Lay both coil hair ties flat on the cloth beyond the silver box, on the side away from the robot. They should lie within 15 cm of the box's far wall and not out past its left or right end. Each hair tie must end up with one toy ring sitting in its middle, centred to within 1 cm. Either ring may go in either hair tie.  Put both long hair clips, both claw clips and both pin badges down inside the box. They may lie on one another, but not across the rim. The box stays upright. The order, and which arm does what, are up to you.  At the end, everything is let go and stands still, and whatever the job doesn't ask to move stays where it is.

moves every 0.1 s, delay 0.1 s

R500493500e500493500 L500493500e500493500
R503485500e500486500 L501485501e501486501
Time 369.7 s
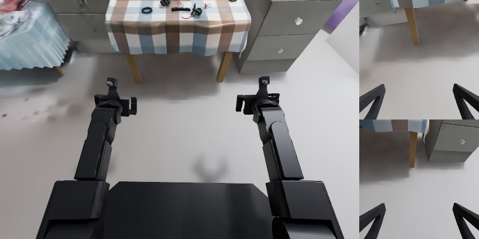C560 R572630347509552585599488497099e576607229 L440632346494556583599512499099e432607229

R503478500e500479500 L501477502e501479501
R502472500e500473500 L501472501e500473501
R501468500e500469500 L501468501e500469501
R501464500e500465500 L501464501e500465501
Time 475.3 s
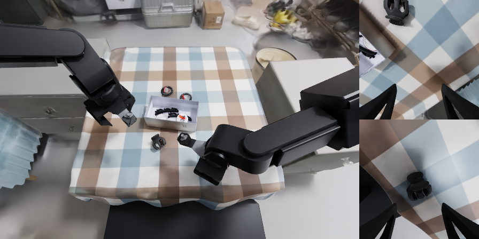C561 R525624281500600498549502587065e593553303 L457609315501600501431501428065e398521296

R498498500
R497498500
R498497501
R499497502
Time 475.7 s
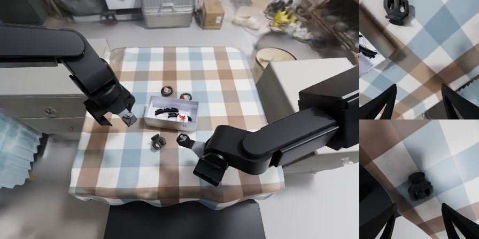C561 R525624280500600498549502587065e593553304 L457609315501600501431501428065e398521296

R500498502
hold
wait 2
R499506501500493500500
R499512501500485500500
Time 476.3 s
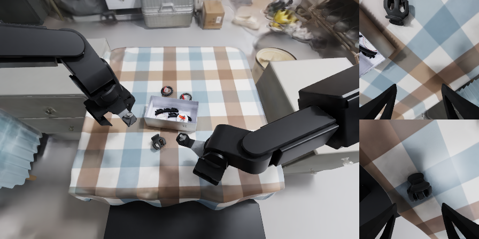C561 R525624281499600499546502589065e592553304 L457609315501600501431501428065e398521296

R502517503501483498500
R503518505502484498500
R502516504501491499500e503509495
R503514504e508516490
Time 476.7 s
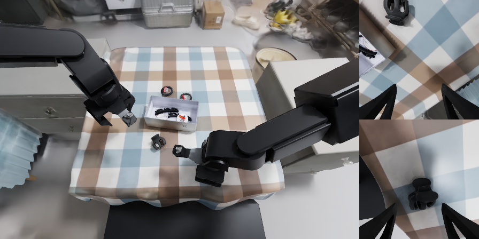C561 R524630281500600499524501597065e590551305 L457609315501600501431501428065e398521296

R500513500
R504513497
R504510498
R503510497e507514491
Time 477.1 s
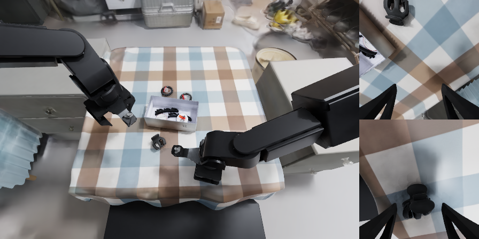C561 R524633282499600500523500597065e591555304 L457609315501600501431501428065e398521296

R503509496e508514490
R504508496498503499500
R504504499
R503503499
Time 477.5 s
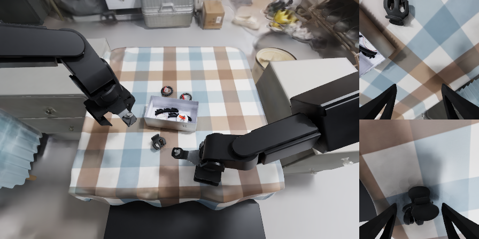C561 R524635281500600500523500597065e592557302 L457609315501600501431501428065e398521296

R502503498500501500461
R502503498500501500461
R503503497499501500474
R503502497499501500482
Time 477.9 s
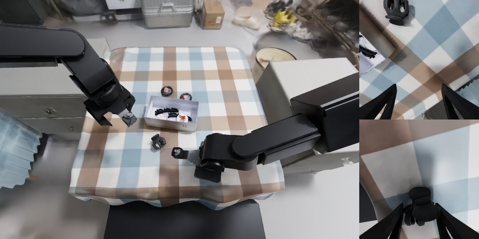C561 R524635282499600500523500597046e592558302 L457609315501600501431501428065e398521296

R503502498499501499482
R502501499500500499482
R500491502
R499481503
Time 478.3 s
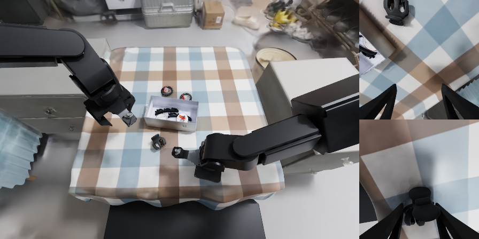C561 R524635281500600500524500597046e593557302 L457609315501600501431501428065e398521296

R496467508500495501490
R492456512501491503490
R489453522503482503490
R488458519502474503490
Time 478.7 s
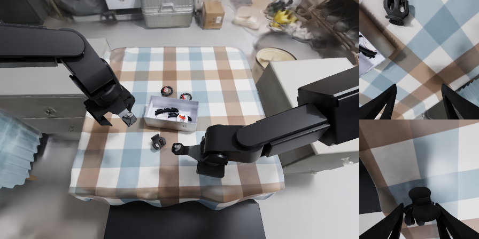C561 R524627283502600498515502599046e593551304 L457609315501600501431501428065e398521296

R487465527503472502490
R485470531503472501490
R482478539504473501490
R482483541504474501490
